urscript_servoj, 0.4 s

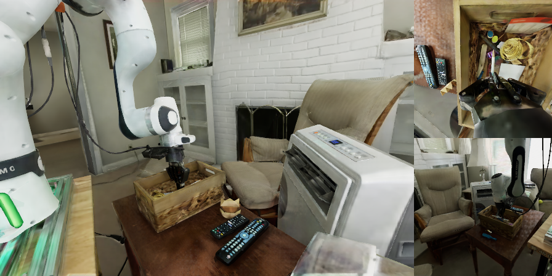R joints 30 39 -12 -138 -29 173 36, 412 122 78, 0 -18 -98, -22 96 -18, 6. Camera 177 -549 452, 46 85 -25, 87 -49 -7
servoj([0.5152, 0.6802, -0.2100, -2.4035, -0.4993, 3.0167, 0.6361])
rq_move(237)

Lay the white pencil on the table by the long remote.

servoj([0.4271, 0.4022, -0.1288, -2.5336, -0.4624, 2.8453, 0.5234])
rq_move(255)
